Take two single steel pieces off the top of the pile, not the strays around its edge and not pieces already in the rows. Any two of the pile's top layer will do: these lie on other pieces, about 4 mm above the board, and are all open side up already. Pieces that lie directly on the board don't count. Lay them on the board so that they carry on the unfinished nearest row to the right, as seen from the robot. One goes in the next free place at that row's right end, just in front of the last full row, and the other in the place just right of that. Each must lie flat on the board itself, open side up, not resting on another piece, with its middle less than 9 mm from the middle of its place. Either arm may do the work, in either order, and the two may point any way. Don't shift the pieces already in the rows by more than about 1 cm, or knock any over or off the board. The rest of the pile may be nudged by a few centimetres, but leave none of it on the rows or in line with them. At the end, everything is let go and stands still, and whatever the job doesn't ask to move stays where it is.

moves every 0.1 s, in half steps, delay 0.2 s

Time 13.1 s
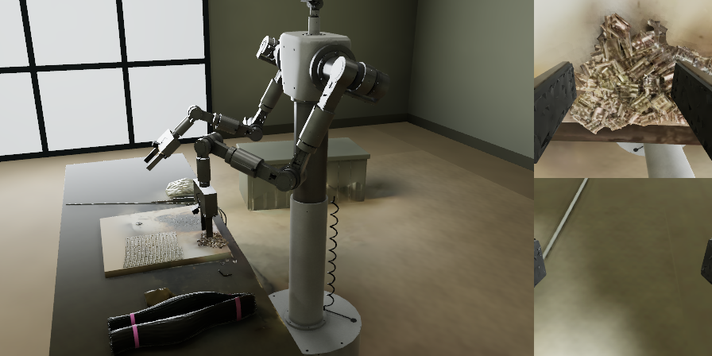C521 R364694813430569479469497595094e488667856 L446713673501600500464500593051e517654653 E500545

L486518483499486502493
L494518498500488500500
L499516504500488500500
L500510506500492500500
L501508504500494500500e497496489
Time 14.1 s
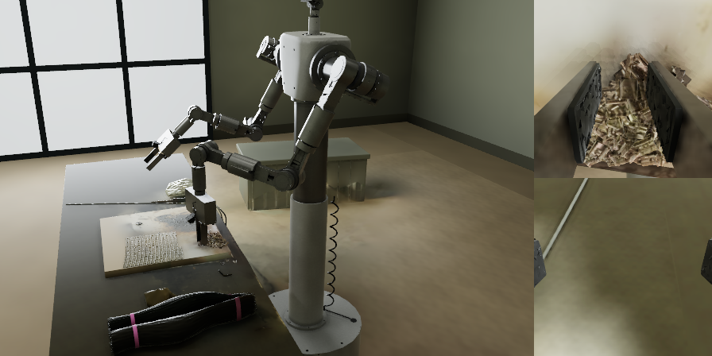C521 R364694813430569479469497595094e488667856 L442718668500600500449500586026e516652649 E500545

hold
L499506502
L501512504
L501510504
L501506504
L501504503e496496486
Le495494484
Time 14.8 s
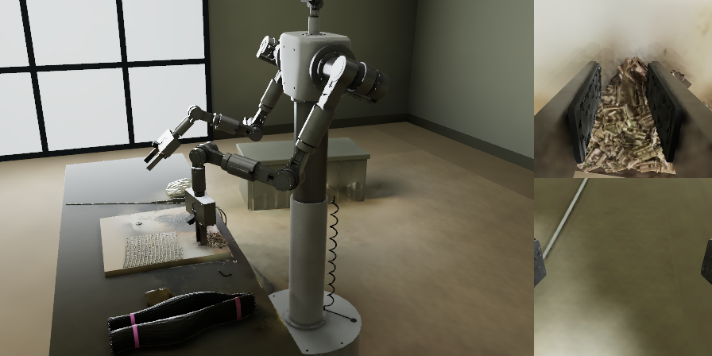C521 R364694813430569479469497595094e488667856 L442720669500600500449500586026e515652648 E500545

hold
hold
hold
hold
L500502500500500500482
L500502500500500500482
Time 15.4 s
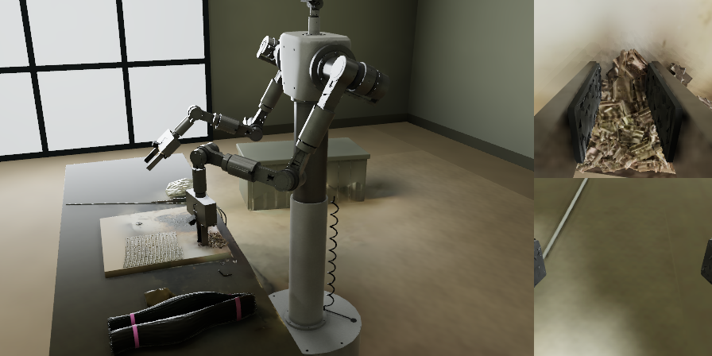C521 R364694813430569479469497595094e488667856 L443721670501600500449500586026e515652647 E500545

L500500500500500500494
hold
hold
hold
L498490499500500500505
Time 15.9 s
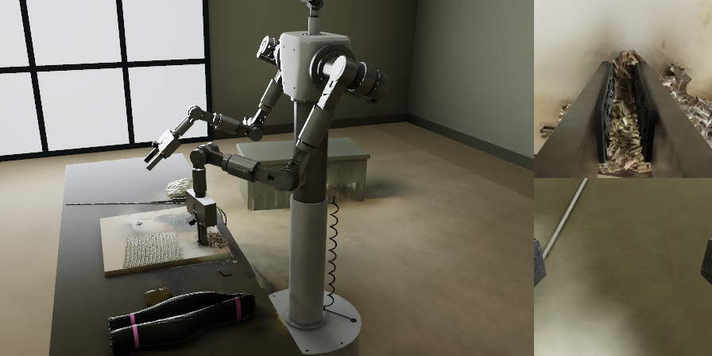C521 R364694813430569479469497595094e488667856 L443721670501600501449500586011e515652647 E500545

L494480498
L475472494500502500500
L459470489500504500500
L440476483500510500500
L424482480500514500500
L428486483500516500500e438434491
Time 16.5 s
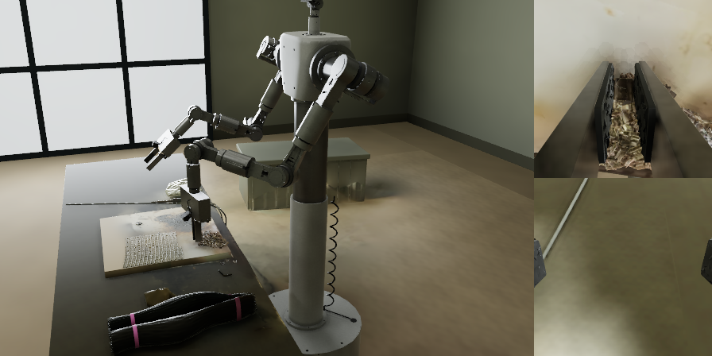C521 R364694813430569479469497595094e488667856 L436716667501600499452501587011e509647646 E500545

L439492487502520501500e448438492
L462504494500520500500
L479514506499518502500
L489516509499516502500
L498516508500512500500
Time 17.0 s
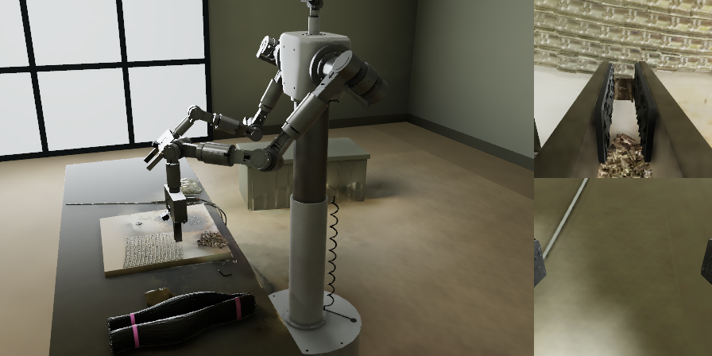C521 R364694813430569479469497595094e488667856 L421714664500600500467500594011e497633645 E500545

L500512506500506500500
L501508504e497492491
L501504503e495492488
L499502502
hold
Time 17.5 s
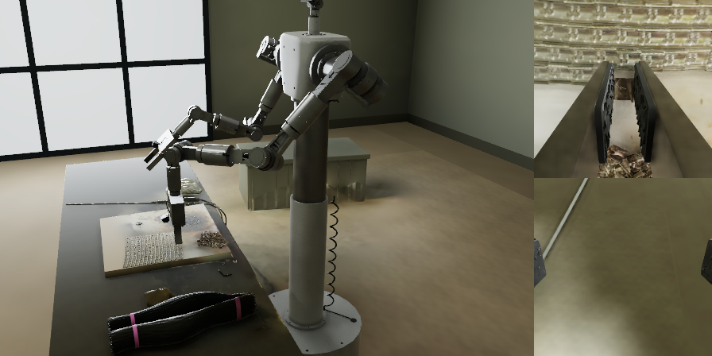C521 R364694813430569479469497595094e488667856 L421718667501600500474500597011e496632646 E500545

hold
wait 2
L500504500
L499508502
L499508504
L499506502
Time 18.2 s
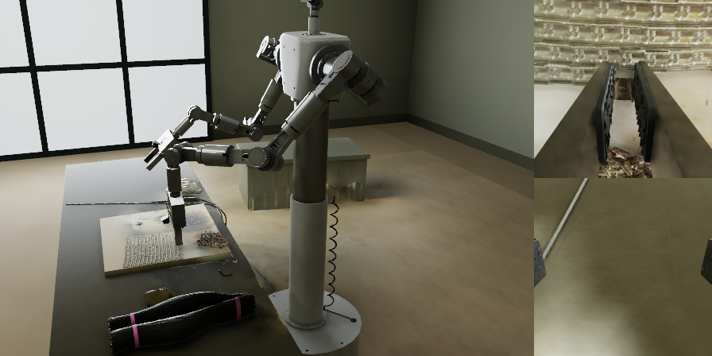C521 R364694813430569479469497595094e488667856 L422719666501600500474500596011e496632646 E500545

hold
Le494490492
Le494490492
hold
hold
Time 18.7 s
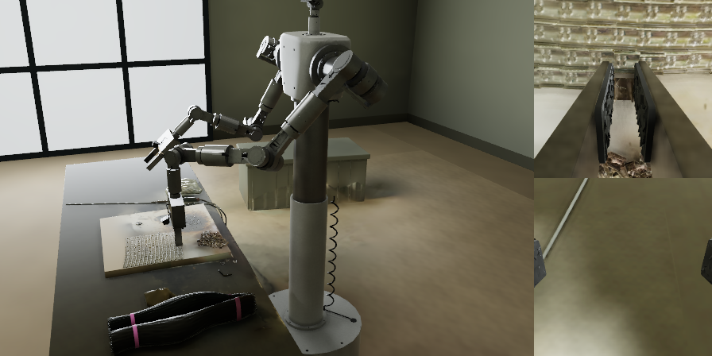C521 R364694813430569479469497595094e488667856 L421720667501600500474500597011e495632646 E500545

hold
hold
L500500500500502500515
L500500500500502500515
L500500500500500500505
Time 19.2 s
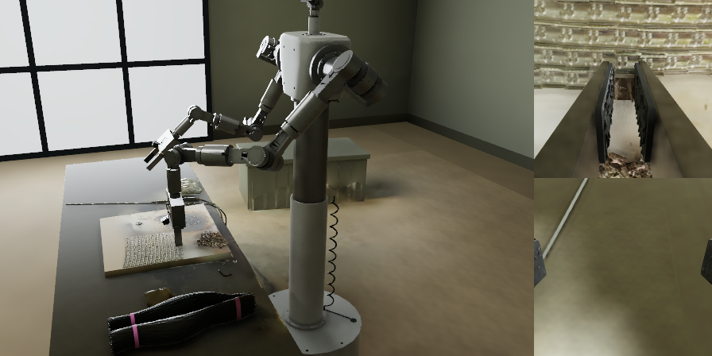C521 R364694813430569479469497595094e488667856 L421720667500600500474500597015e495631645 E500545

hold
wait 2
L502492501
L504484499
L524478497500498500500
L541478496501496498500
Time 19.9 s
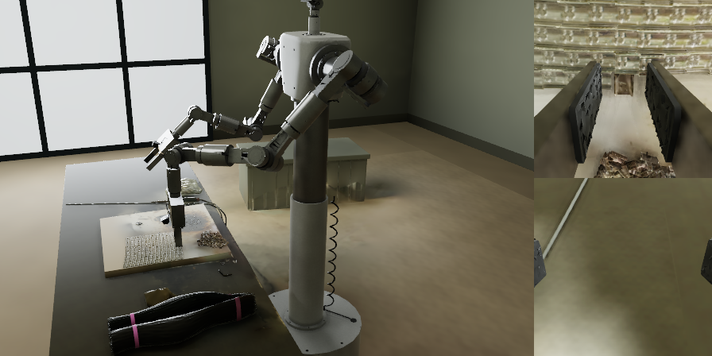C521 R364694813430569479469497595094e488667856 L421720667500600500475500597026e495631645 E500545

L559482493501484498500
L575488488500470500500
L590494488500458500500
L597498486500450500500
L589502490501444498500
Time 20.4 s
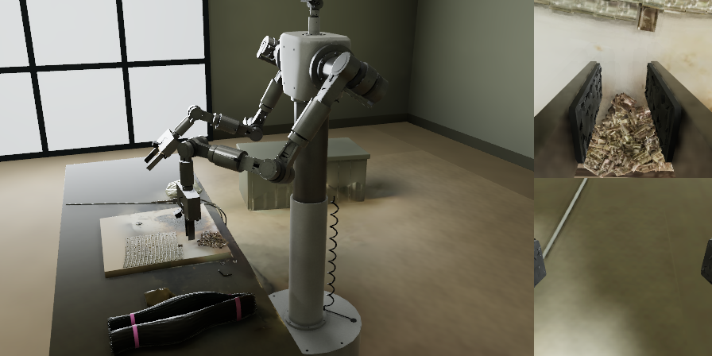C521 R364694813430569479469497595094e488667856 L435713666500600501458499591026e506641637 E500545

L580504492501440498500
L564506495500440500500
L553508498500440500500
L534514505501448498500
L516522509501454498500
